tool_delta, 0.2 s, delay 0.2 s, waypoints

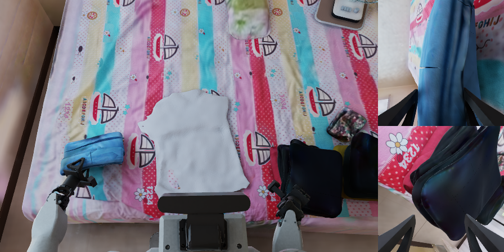R 407 1179 216, 38 84 39, 60 -55 59, 65. L -482 1281 386, 25 42 87, 10 88 -46, 57. Camera 1418, -1 91 41, 100 1 0

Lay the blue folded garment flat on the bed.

R500500500500500500501 L496545481499504498461
